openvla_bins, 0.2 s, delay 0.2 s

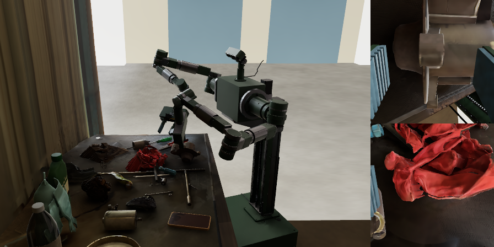R -110 44 1861, -41 81 -42, -83 -13 55, 68. L -15 97 1746, 8 68 73, 15 -73 67, 50. Camera 818, 0 -94 -34

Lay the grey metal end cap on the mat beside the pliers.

93 134 156 152 168 116 203 128 128 128 128 128 128 150
